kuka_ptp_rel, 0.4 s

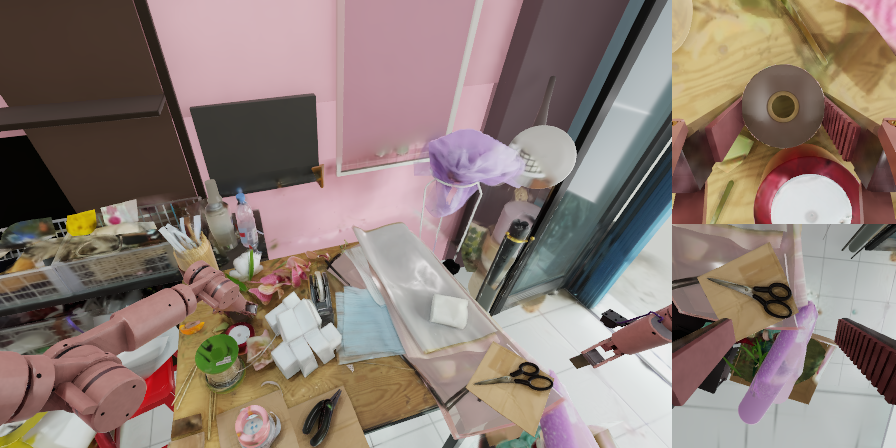R joints -102 63 144 -118 54 118 -30, 400 -524 191, 23 10 -97, 40 -92 0, 80. L joints -125 -107 96 -37 14 52 -32, 625 282 18, 36 -2 -93, -4 -100 0, 58. Torso joints 275. Base. Camera 57 0 823, 78 0 -63, 0 -100 0

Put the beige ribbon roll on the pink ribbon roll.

R: GRIP(81.4)
L: PTP_REL {A1 0.10, A2 -0.03, A3 -0.14, A4 -2.26, A5 0.00, A6 1.91, A7 0.66}
L: GRIP(46.6)
